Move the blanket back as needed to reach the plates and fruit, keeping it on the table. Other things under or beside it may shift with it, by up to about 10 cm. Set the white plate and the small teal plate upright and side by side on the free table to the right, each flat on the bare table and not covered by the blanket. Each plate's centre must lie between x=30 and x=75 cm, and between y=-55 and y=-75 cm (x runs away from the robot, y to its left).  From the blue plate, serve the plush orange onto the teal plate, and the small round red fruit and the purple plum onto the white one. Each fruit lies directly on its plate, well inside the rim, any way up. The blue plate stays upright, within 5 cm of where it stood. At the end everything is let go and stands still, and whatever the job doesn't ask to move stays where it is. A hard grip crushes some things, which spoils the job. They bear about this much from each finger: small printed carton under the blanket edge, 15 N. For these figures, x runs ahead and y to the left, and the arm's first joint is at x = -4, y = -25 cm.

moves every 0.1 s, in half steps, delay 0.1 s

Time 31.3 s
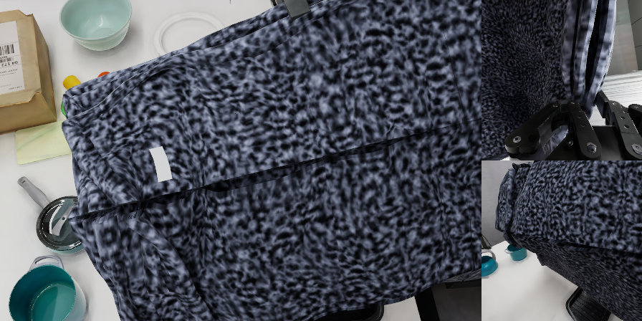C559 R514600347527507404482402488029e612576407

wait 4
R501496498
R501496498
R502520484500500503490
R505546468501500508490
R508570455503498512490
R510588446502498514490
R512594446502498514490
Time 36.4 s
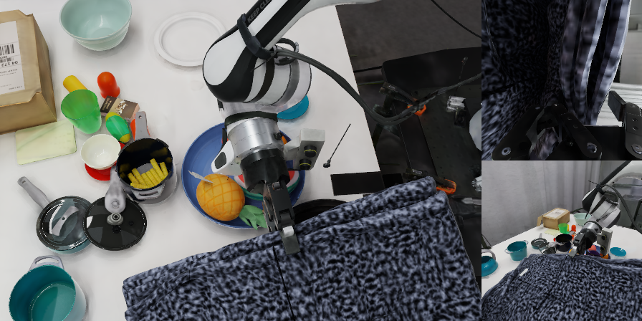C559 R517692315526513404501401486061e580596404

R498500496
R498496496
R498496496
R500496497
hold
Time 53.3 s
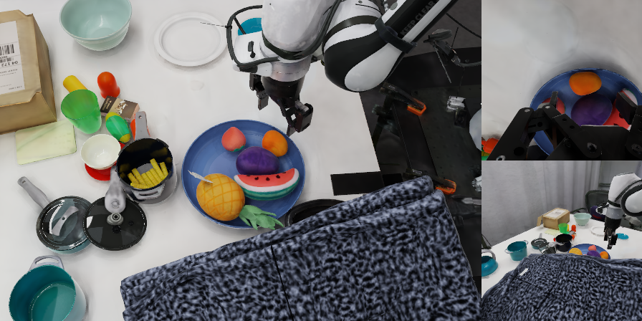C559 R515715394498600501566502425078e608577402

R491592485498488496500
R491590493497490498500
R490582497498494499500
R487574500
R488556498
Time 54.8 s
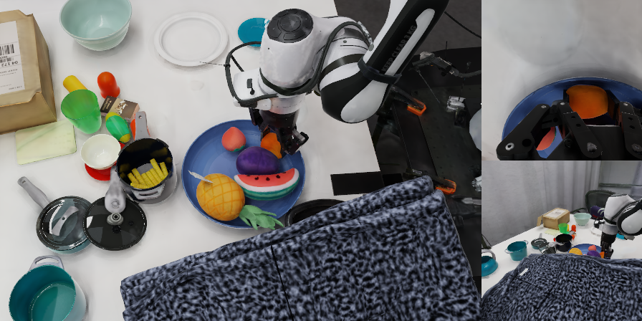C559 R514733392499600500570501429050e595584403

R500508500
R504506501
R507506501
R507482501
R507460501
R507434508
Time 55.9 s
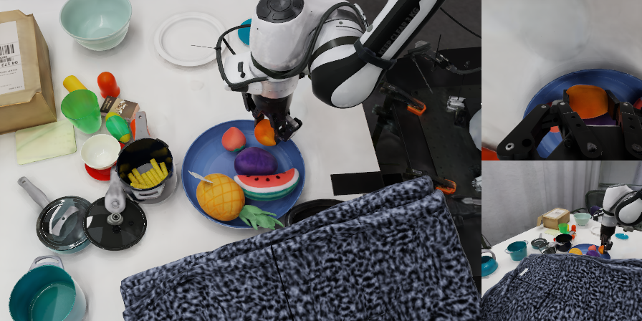C559 R511721396500600502569501428043e600581403

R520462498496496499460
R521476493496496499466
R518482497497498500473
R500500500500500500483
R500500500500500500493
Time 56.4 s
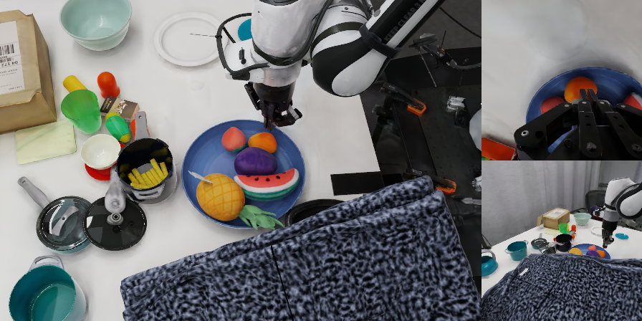C559 R512717396500600500570500429000e604579403

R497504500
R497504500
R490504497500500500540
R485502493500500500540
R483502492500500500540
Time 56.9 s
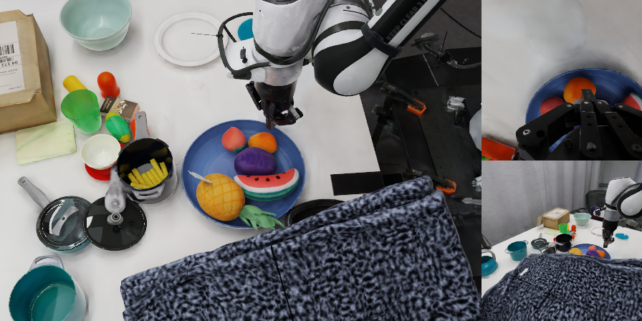C559 R512717396500600500570500429011e605578403

R479502491500500500540
R475502490500500500540
R473504492500500500540
R476506491498502499538
R479508494498502499528
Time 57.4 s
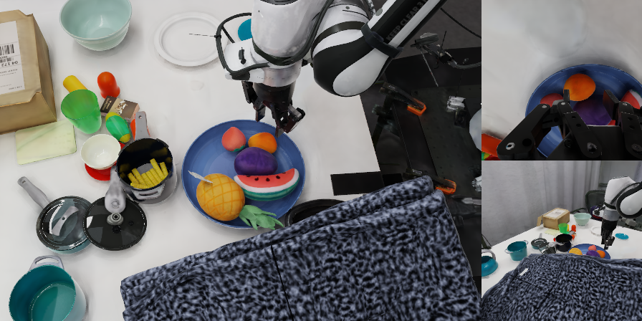C559 R511716395499600500571500429058e605578403

R481510495498502499519
R481510495500502500509
R481510495
R484510495
R488510496
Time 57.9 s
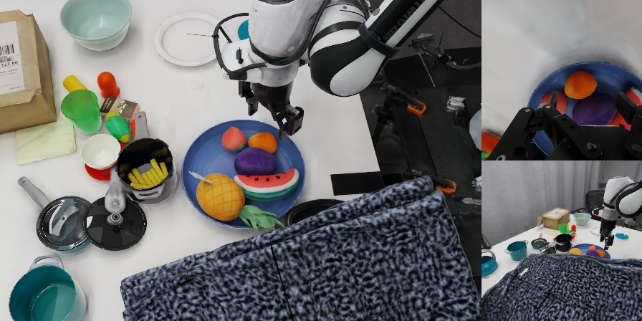C559 R510716394500600500571500429078e604579403

R492506497
hold
hold
R502496501
R503496502
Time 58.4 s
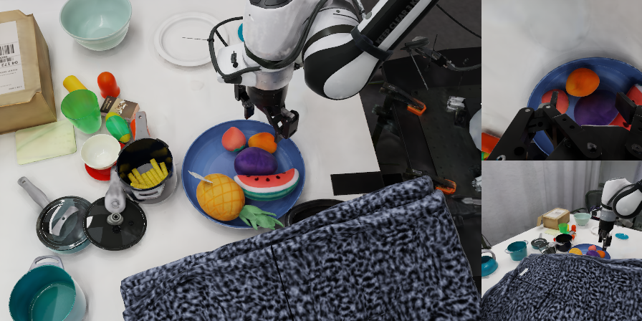C559 R508718393500600499570499429078e602580403

R503496505
R502496507
R502496507
R502496507
R503496505
R503496502
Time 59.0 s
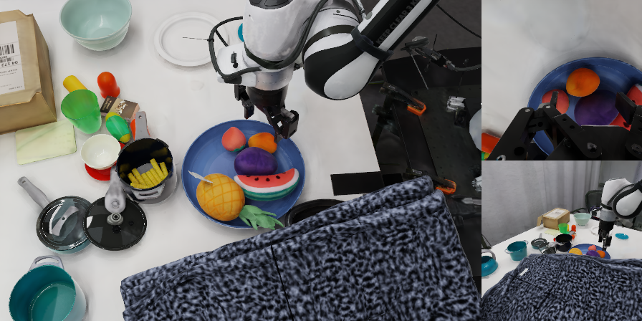C559 R508718394500600500570500429077e602580403

R504496501
R504498501
R504498501
R504500501
R507502501
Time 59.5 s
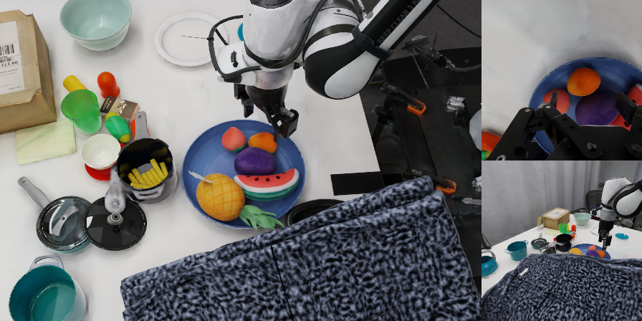C559 R508717394499600500570500429077e602580403

R506502499
hold
hold
hold
hold
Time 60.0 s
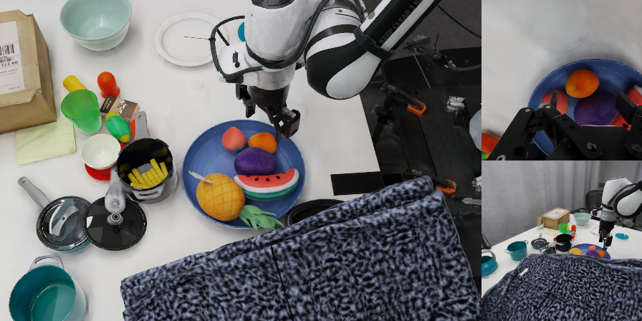C559 R509717394500600500570500429077e602580403

R497518500
R497536500
R497554500500498500500
R491566498
R487558497
R485556496
R482550496
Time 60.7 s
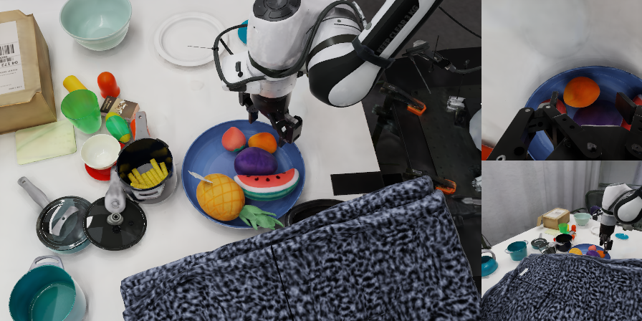C559 R511724394501600501571500429077e599581403

R482544496
R482540496
R482538496
R482536496
R482534496
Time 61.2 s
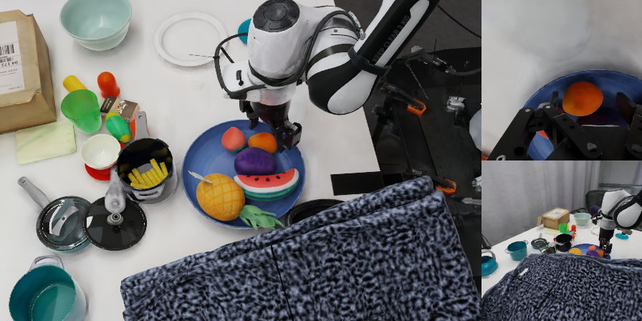C559 R511729394501600501571500429077e595583403

R481534498
R480532497
R480526497
R480522497
R480518497
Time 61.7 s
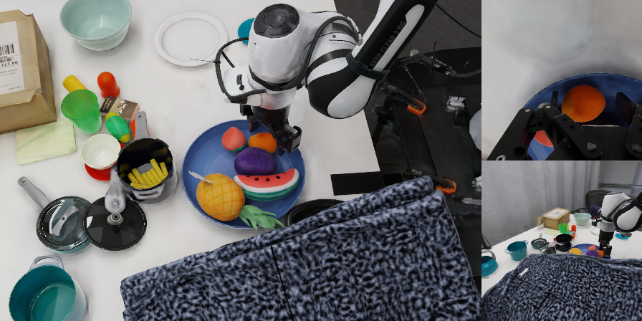C559 R511732394501600501571500429077e594585403

R480516497
R480516497
R482516496
R487512497
R491508498
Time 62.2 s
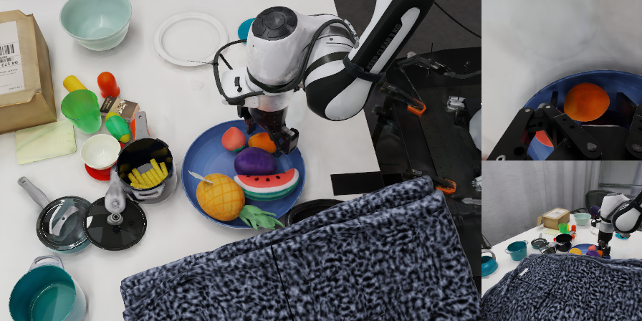C559 R509733394500600500571500429077e592586404

R496502499
hold
R502496501
R504496501
R504496501
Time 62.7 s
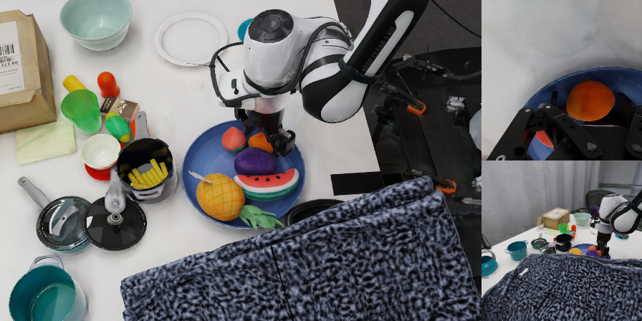C559 R508734394500600500571500429077e591587404

R504496501
R504496501
R504496501
R504496501
R504496501
R504496501500500500460
R504496501500500500460
R504496501500500500460
R504496501500500500460
R504498501498500499460
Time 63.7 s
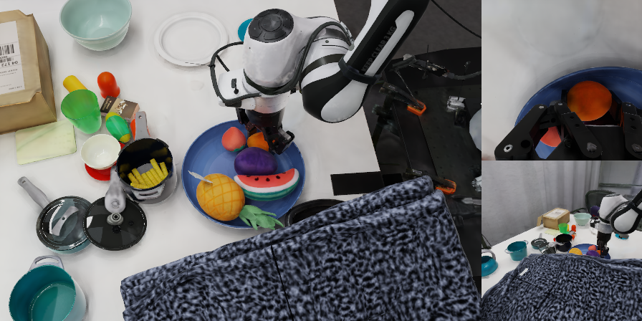C559 R508734394500600500571500429049e591587404

R504500501498500499460
R504500501498500499460
R503500500498500499460
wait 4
R500476500
R501454498
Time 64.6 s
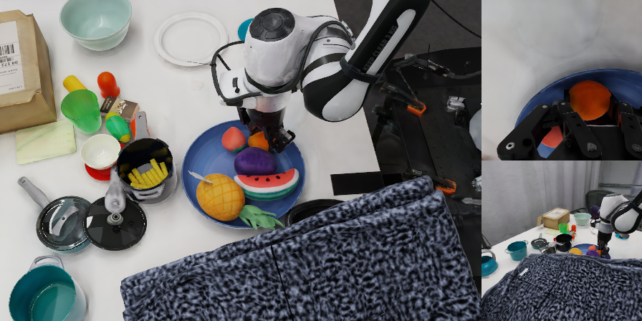C559 R509733394500600500570500429049e592585404

R500428503
R499410507
R500408513
R501412518
R503442512
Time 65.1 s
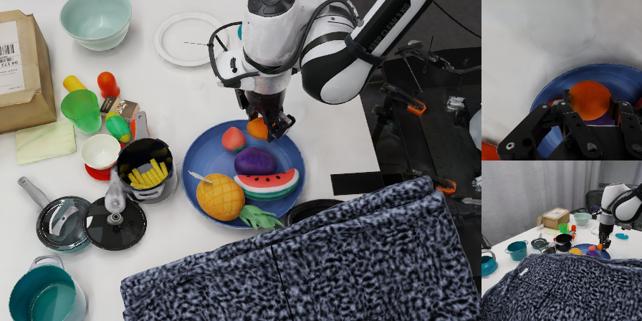C559 R508720397500600500570500429049e599581404

R503468505
R504490495
R503502492
R502504491
R501502493
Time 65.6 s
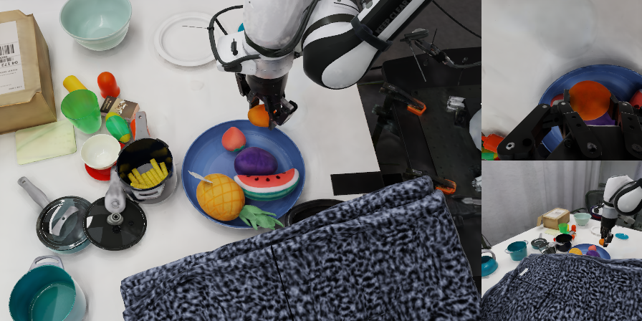C559 R509715398500600500570500429049e603579404

R498502496
R497502498
hold
hold
R496502499
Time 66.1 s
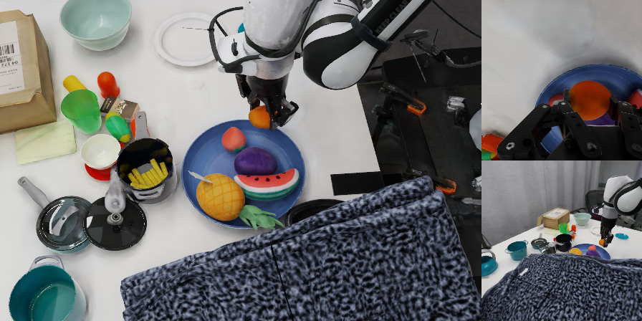C559 R509715398500600499571500429049e603579404

R496502499
R496502499
R496502499
R496502499
R496502499
R496502527500506500490
R496500556500512500490
R495500583500516500490
R496498599501518498490
R497500603501518498490
R497500600502520501490
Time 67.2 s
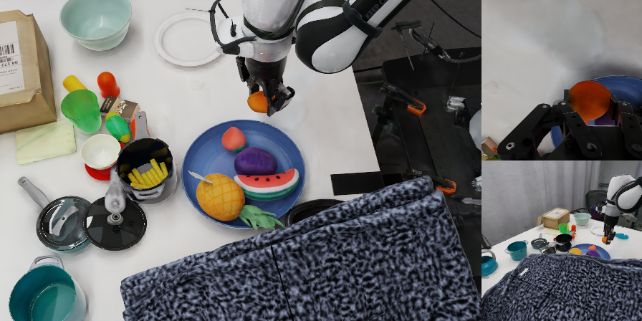C559 R508715411500600499564499423049e603579407

R497502597502520501490
R497504594500520500490
R495506596500520500490
R495508596500522500490
R494510597500522500490
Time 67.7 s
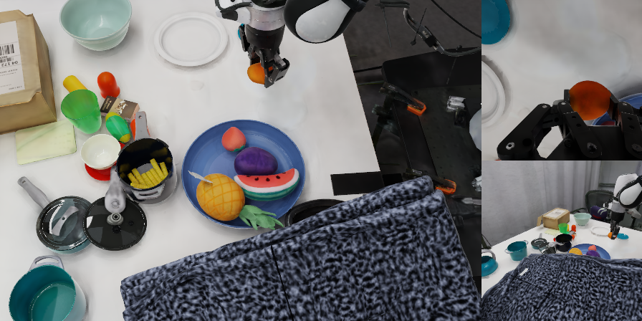C559 R508716429500600499553499415049e602580411

R495510596500522500490
R494512597501522498490
R494512597501524498490
R494514597501524498490
R494514597500526500490
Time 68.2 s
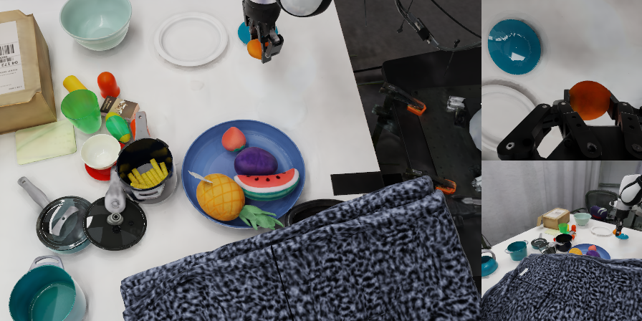C559 R508717447500600499540499409049e599583416

R494514597502526501490
R493514599503526500490
R492514596503526500490
R493516592501526498490
R492524581501522498490
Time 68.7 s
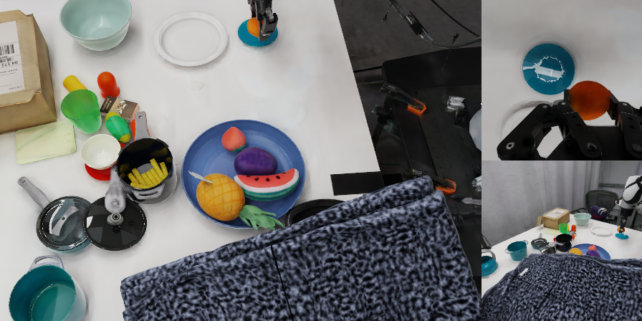C559 R508719465499600499527499404049e595586422

R492530571501520498490
R492540555501516498490
R494542543501512498490
R494540533503510500490
R492534527503506500490
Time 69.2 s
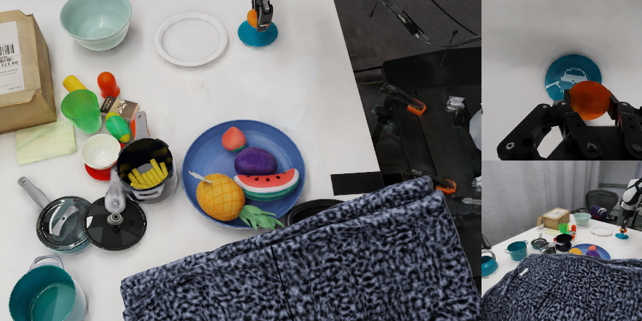C559 R508726475501600498520498402048e591591426

R493530522504506501490
R491524521506504502490
R492522519505504504490
R492520519505504504490
R493516518505504504490
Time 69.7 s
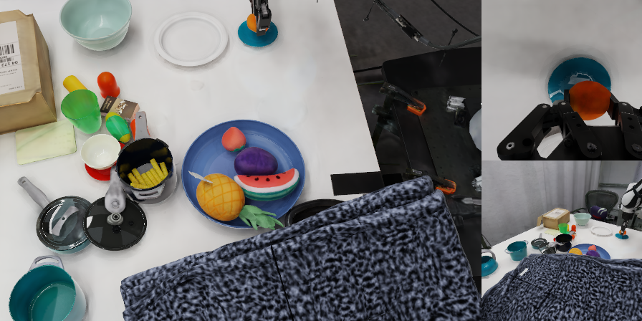C559 R508730476501600498518497402048e589594428

R493516515505502504490
R493516515505502504490
R493512512505502504524
R493508512505502504524
R493504512505502504524
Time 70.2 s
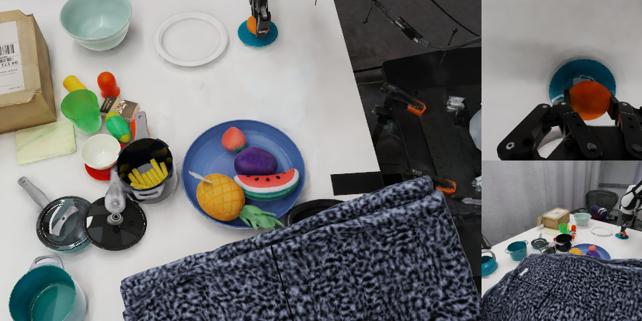C559 R508732477502600498518497402054e587595429

R493502512505502504518
R494502511505502504509
R497502510
R499502507
hold
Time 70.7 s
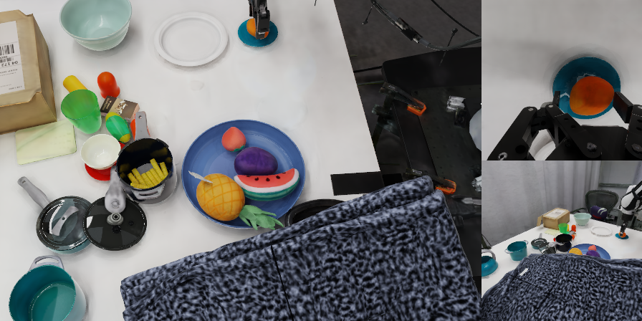C559 R507733478500600499518499402073e587595429

hold
hold
R501500496
R501500496
hold
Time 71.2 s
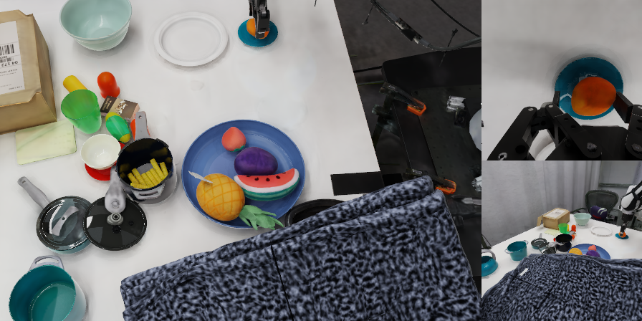C559 R507733479500600500517500402073e587595429

hold
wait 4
R502464497
R501428496
R501412473500502500500
R504406447500504497500
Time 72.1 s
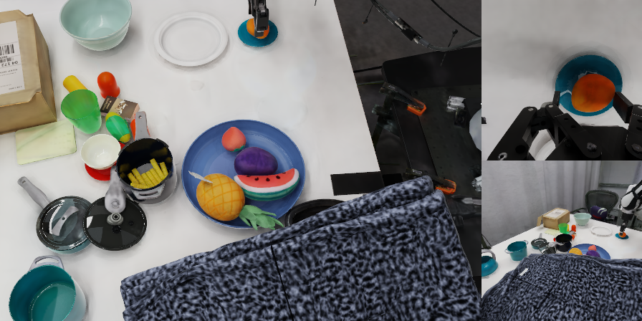C559 R506728479498600500517501401073e588594427

R509426421500506497500
R516450406499508494500
R522468402499508494500
R525478405499508494500
R524478409501508496500
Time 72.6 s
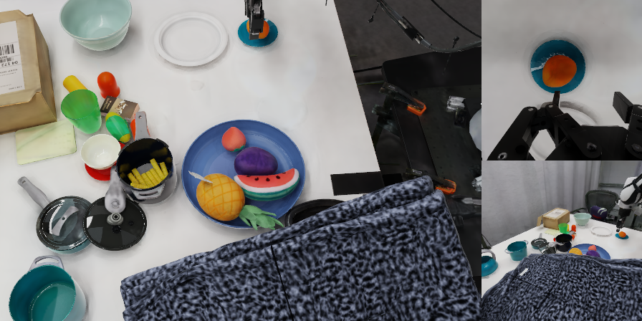C559 R504721463498600499511499401073e593588420

R520476411502508497500
R517474411502508497500
R514474412504508498500
R513474413504508498500
R511474412503508500500
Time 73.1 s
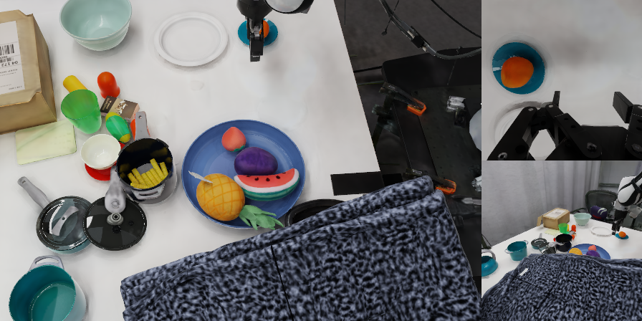C559 R505719445500600498504498400073e596584414

R510476413503508500500
R510476413504508501500
R510476413504506501500
R510476413504506501500
R510476413503506500500
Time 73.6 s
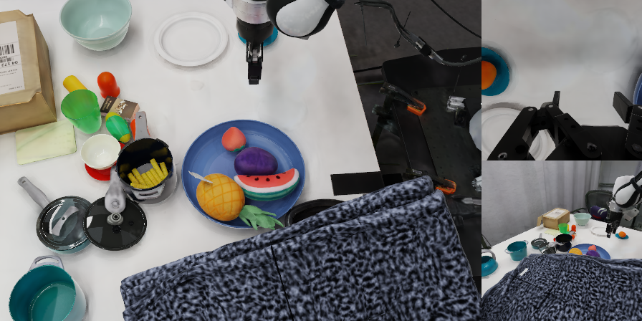C559 R504717428500600498497498400073e598582409

R509476415506508499500
R508478417506508499515
R508478417506508499515
R509478415503506500513
R508478417503506500500
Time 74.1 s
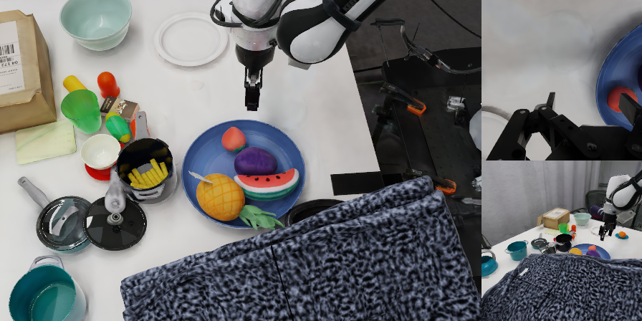C559 R504715410500600499491498400088e600581404

R509478418504506498500
R508480419504508498500
R511482445504504498500
R510482452504504498500
R510482459504502498500
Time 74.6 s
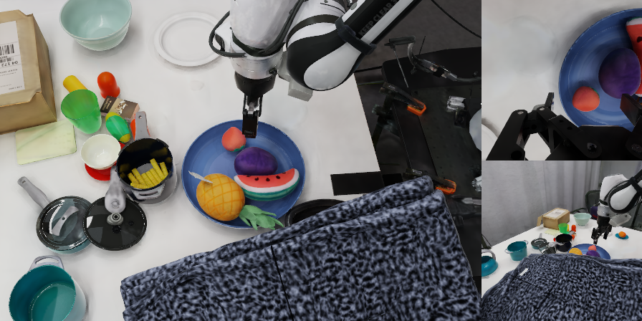C559 R504715395499600498486498401088e600581401

R508482461505502497500
R508482468505502497500
R507482472505502497500
R506480479
R505480484
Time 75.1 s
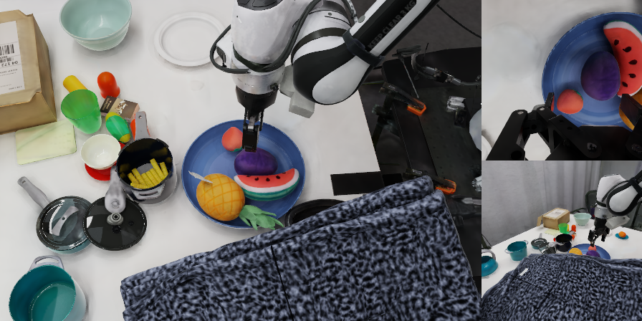C559 R504714388499600498483498401088e601580399

R504480485
R504480485
R504482485505500497500
R502482484505500497500
R503482490505500497500
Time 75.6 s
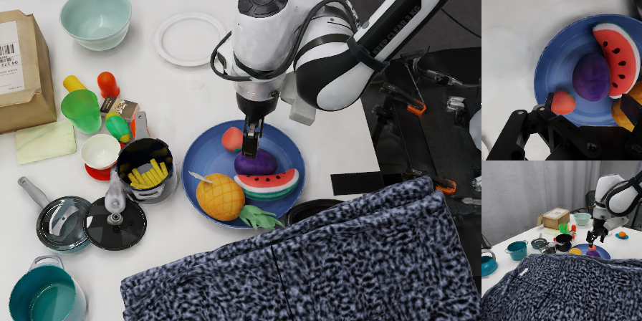C559 R504714384499600498482498402088e601580398

R502482497505498497500
R503482502505498497500
R503484505505498497500
R503484505505498497500
R503484505505496497500
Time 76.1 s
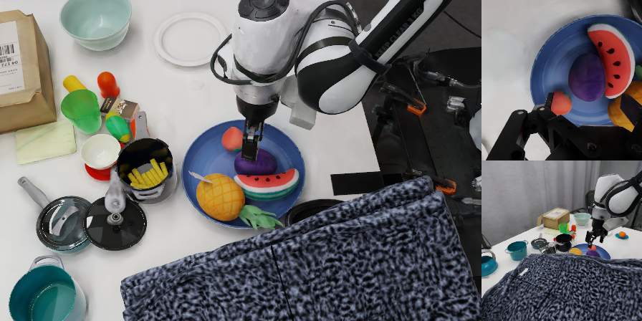C559 R504714383499600498481498402088e601580398

R502484504
R502488501
R500494503
hold
R500502503
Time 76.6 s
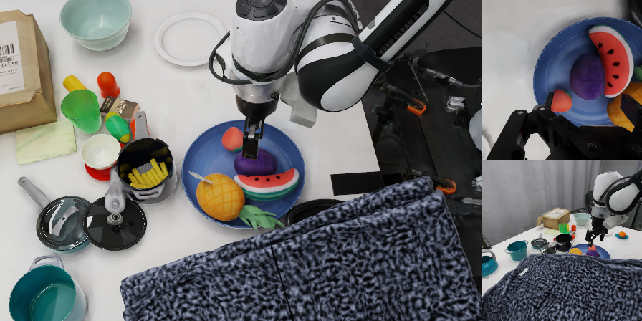C559 R504711383500600500483500402088e602580398

R500504503
hold
hold
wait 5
R503528492500506500500
R504550485500514500500
